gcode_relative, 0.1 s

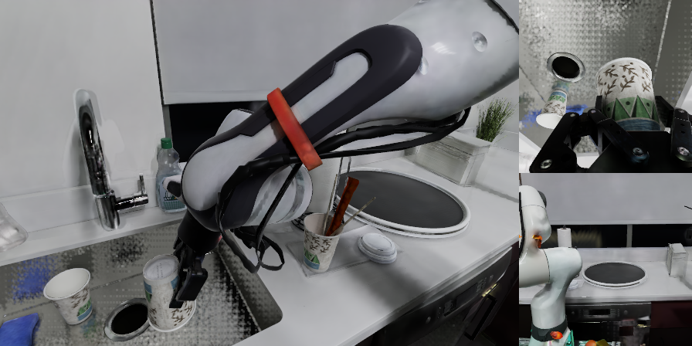R 495 551 54, 1 43 -90, -100 1 -1, 70. Camera 131 538 441, 85 -34 -41, -36 -93 4

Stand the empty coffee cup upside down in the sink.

G91 G1 X-0.1 Y1.8 Z-8.2 A0.3 B0.2 C-0.1 S69.4
